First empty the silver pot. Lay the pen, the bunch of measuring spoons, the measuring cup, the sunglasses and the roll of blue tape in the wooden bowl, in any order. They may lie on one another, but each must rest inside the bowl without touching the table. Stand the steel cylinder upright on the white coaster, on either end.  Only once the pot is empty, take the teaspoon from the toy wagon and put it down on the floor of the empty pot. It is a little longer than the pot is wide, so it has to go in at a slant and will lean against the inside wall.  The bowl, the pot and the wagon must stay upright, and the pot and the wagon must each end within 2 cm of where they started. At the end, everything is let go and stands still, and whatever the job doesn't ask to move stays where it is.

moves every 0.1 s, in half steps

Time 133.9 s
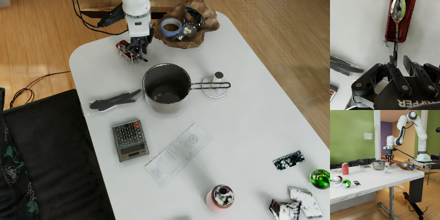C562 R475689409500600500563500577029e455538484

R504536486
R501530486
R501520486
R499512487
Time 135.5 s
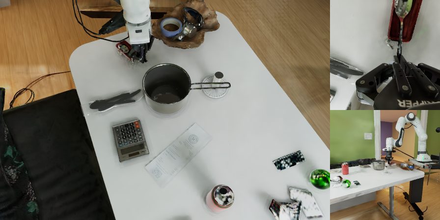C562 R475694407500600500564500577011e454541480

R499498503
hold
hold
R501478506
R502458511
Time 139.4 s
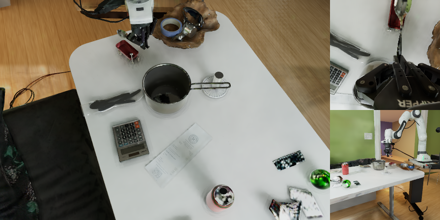C562 R478669402500600501564499577011e460531494

R523456468491500489490
R538422446485500483490
R547398431481500479490
R550404427481500479490
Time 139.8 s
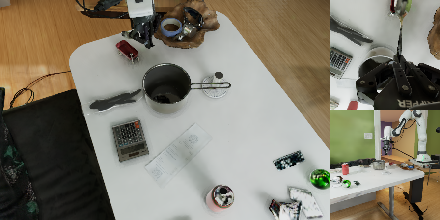C562 R484658394510599493564499577011e461529497

R551422428482498481490
R550440431484498481490
R537466448489498485490
R540482442489500485490
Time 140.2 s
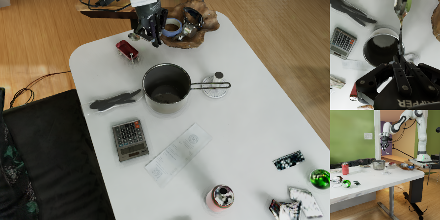C562 R491648385518597484564501577011e463529498

R547494431490500483490
R559500419488500479490
R554506429492498482490
R556516425491498480490
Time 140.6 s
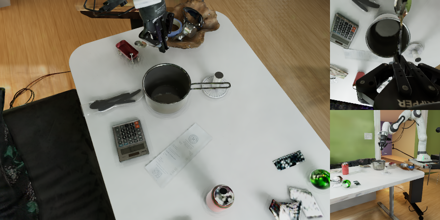C562 R496645377524595478564502577011e461531494

R560524421490498478490
R567528412487498478490
R557530427491498480490
R546556443495500484490
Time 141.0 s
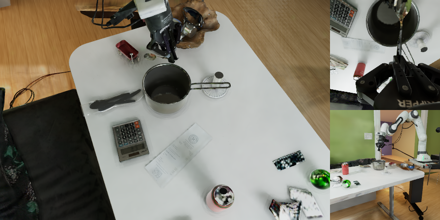C562 R504647368531591472564502577011e457536487

R534580455498500489490
R526600462499500494490
R519588468
R514596476
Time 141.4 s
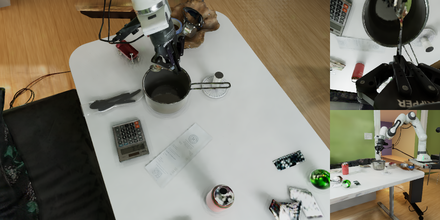C562 R507655364534589471564500577011e455541480

R509600481
R505594485
R506604487
R505610488
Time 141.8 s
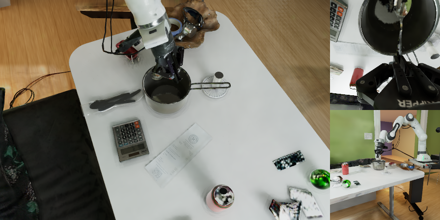C562 R507666363535589471564500577010e454546474

R506592490
R507582489
R509572488
R511564487
